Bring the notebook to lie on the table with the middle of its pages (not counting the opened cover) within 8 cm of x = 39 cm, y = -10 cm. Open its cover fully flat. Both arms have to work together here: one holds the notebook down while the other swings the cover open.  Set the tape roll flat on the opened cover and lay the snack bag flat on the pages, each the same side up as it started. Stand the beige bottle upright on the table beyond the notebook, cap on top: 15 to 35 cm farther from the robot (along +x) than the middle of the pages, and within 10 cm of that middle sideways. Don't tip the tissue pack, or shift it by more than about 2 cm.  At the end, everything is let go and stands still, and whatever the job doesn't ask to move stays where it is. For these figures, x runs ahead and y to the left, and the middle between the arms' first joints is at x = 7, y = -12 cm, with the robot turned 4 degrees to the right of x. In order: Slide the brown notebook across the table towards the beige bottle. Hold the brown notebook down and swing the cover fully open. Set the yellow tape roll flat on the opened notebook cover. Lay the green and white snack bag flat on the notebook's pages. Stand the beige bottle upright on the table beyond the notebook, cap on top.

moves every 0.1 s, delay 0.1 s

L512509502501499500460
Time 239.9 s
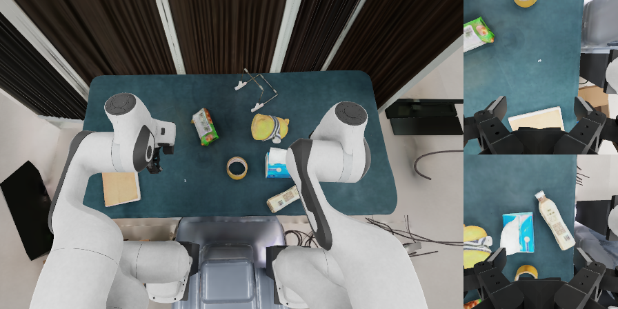C570 R563716317499600499495499400085e558632199 L438717321502600497501497400085e434631205

L523518504502499500460
L533526505502498500460
L541534504502497500460
L543538505501497500460
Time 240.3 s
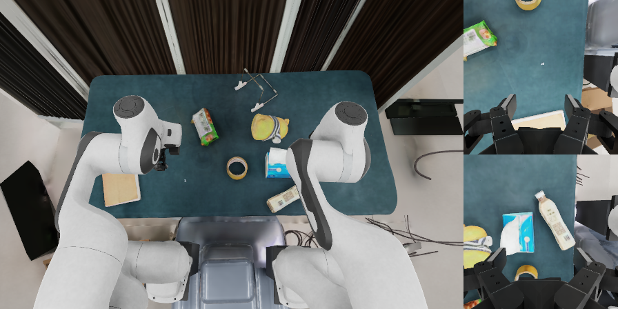C570 R563716317499600499495499400085e558632199 L444721323501600500501500400052e434631206

L541538505501496500460
L541538506501496499460
L541537506501496499467
L540536506501496499477
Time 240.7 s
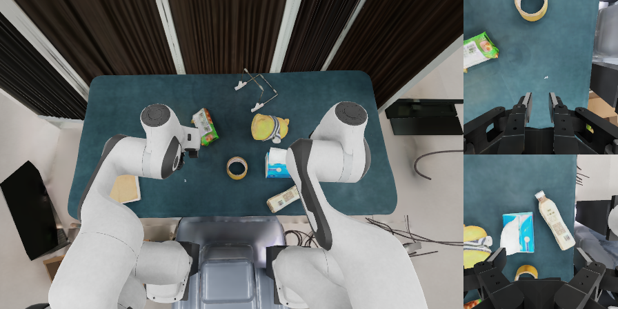C570 R563716317499600499495499400085e558632199 L456730325500600503503503400013e435629211

L541537505501496499487
L541538506501496499500
L540538505501496499500
L541538505500496499500
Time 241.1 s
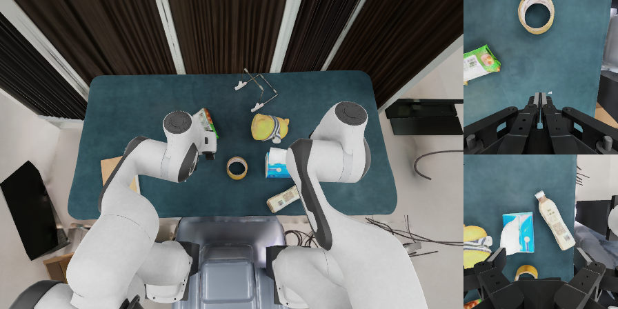C570 R563716317499600499495499400085e558632199 L467738327499600506504506400001e437626219

L542538505500496499500
L541538505500496499499
L542538506500496499499
L543537508501496499499
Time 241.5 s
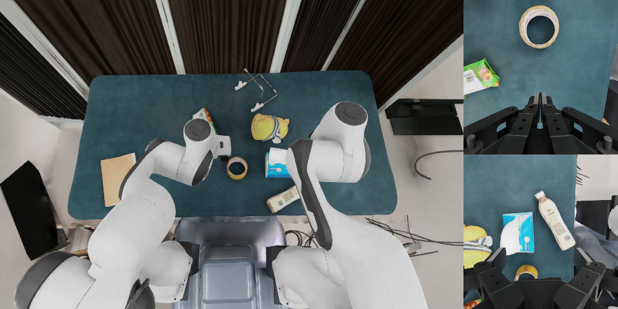C570 R563716317499600499495499400085e558632199 L476746327499600508506508401001e440625227

L543536509501496499499
L542537510501496500499
L541537510500497500499
L538535511500497500499
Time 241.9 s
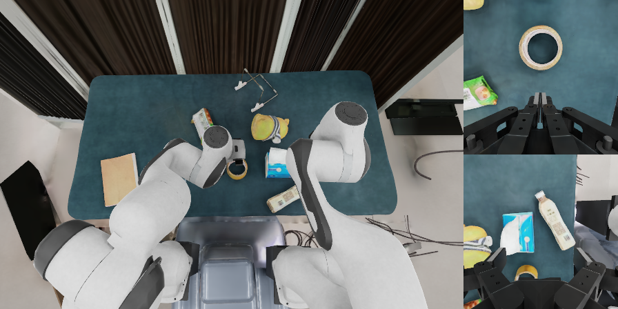C570 R563716317499600499495499400085e558632199 L489756329498599511509511401001e444624240

L530529510499497499499
L525527509499497499499
L520525508
L517524507
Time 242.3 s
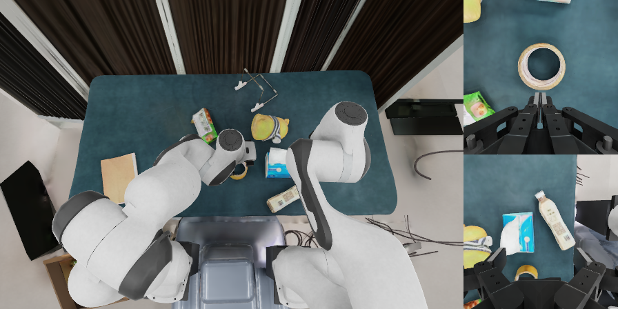C570 R563716317499600499495499400085e558632199 L496762330498599512510512401001e446625250

L516522506500498499499
L514520505
L513518504
L511516503
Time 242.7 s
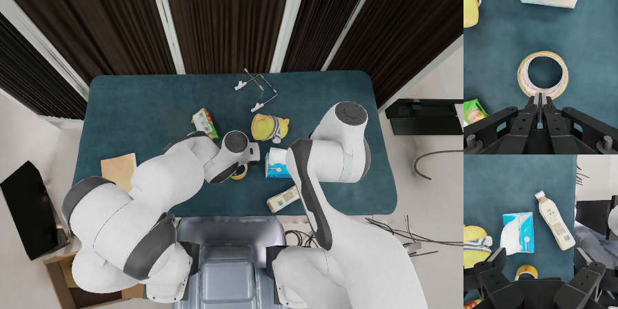C570 R563716317499600499495499400085e558632199 L499766332497599512511513401001e447626258

L511515503
L511515503
L510514503
L508511502
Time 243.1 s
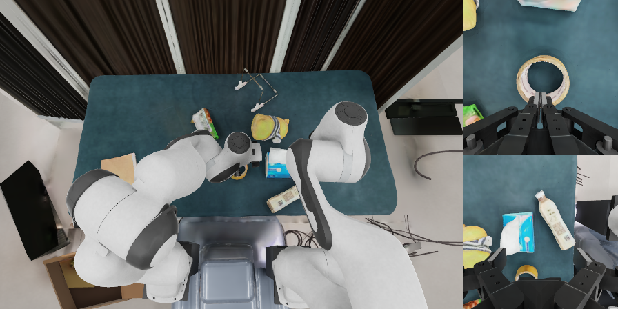C570 R563716317499600499495499400085e558632199 L501769332497599513512513401001e448627261

L506509502
L505508502
L504507502
L504507501
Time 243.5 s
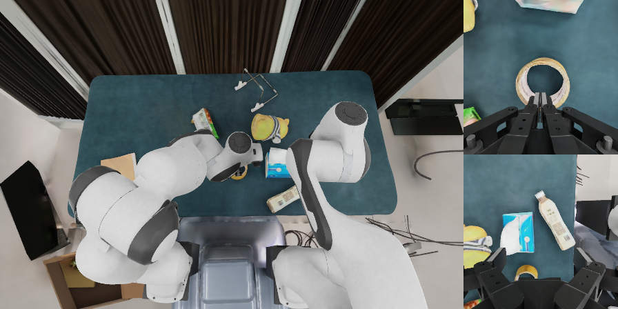C570 R563716317499600499495499400085e558632199 L502769332498599512512512401001e448628263

L503506501
L502505501
L502503501
hold
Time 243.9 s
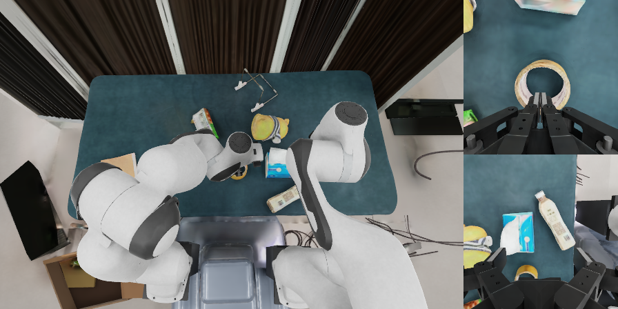C570 R563716317499600499495499400085e558632199 L503771333498599511512512401001e448629265

hold
hold
L499498499
L498498499
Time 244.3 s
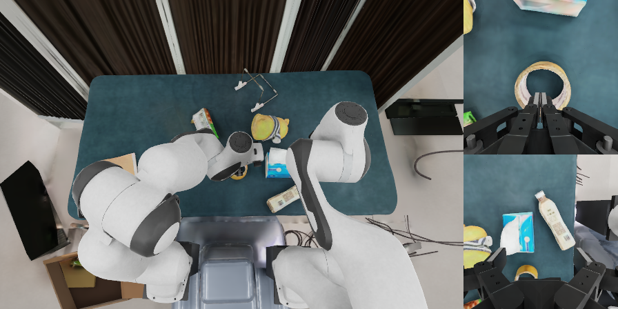C570 R563716317499600499495499400085e558632199 L503771333499599511512511401001e448629266

L498498500
L498498500
L498498499
L498498499
L499511500
L500524500
L501536500
L503545498
L503540507
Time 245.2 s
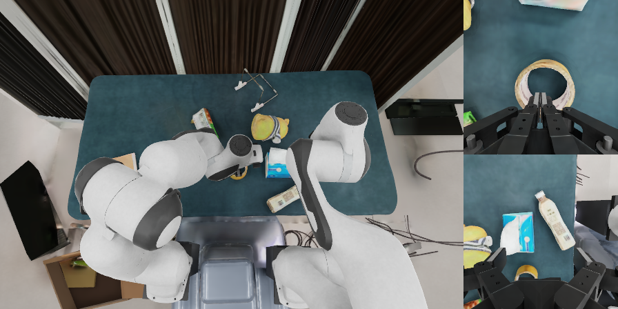C570 R563716317499600499495499400085e558632199 L502777333497599514512514402001e449631271

L503530518
L503518530
L502510538
L501506544
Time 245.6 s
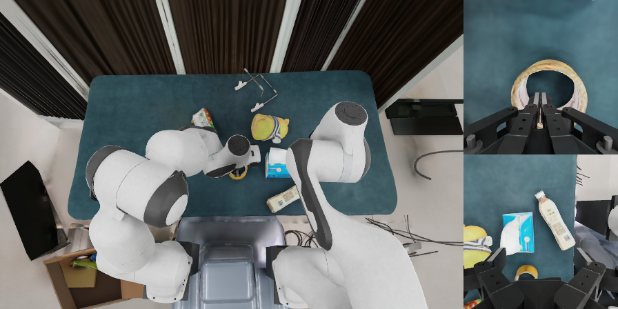C570 R563716317499600499495499400085e558632199 L501783337498599512514512402001e450635278

L498506549
L496506542
L495507543
L495508544497501501499
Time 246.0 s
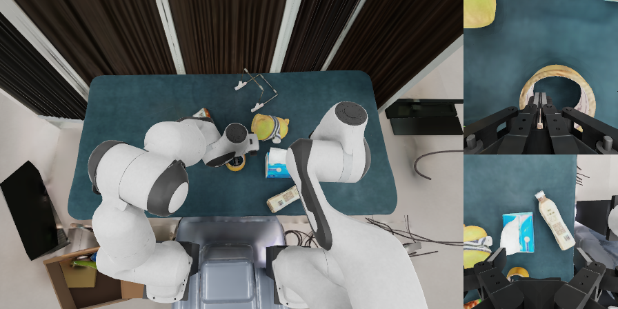C570 R563716317499600499495499400085e558632199 L500782351499599515514515402001e449638284

L497508538497501501499
L497508542497501501499
L496508544497501501499
L497507539496501501499
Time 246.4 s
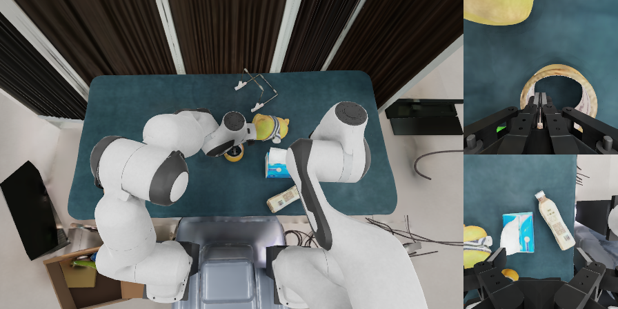C570 R563716317499600499495499400085e558632199 L498783362498599515514515402001e448641289

L497507542496501500499
L497507544496502500499
L498507535496502500499
L499507531496502500499
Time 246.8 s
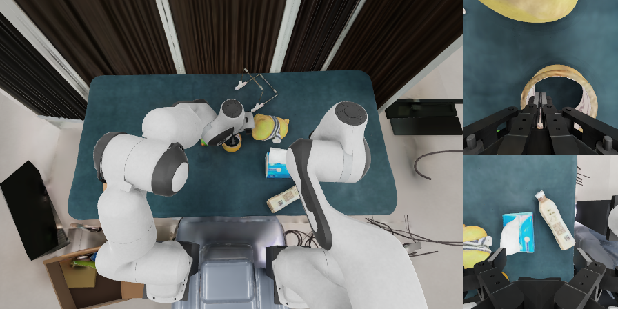C570 R563716317499600499495499400085e558632199 L496783374498599515514515402001e447645294

L500507527496501500499
L502496515496501500499
L503486504497501500499
L504469494497502500499
